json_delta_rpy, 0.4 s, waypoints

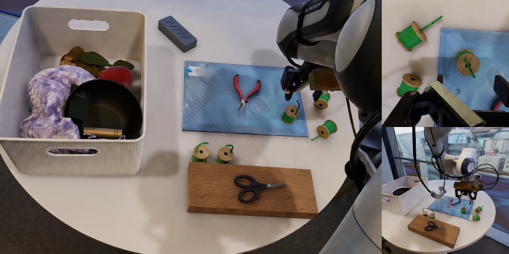R 603 -165 96, 2 -1 -100, -10 99 -1, 65. Camera -26 190 847, 56 -9 -83, 3 -99 13

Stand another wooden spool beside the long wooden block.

{"arm": {"position": {"x": -2.5, "y": 7.1, "z": -64.0}, "rotation": {"roll": 0.3, "pitch": 1.1, "yaw": 0.1}}}
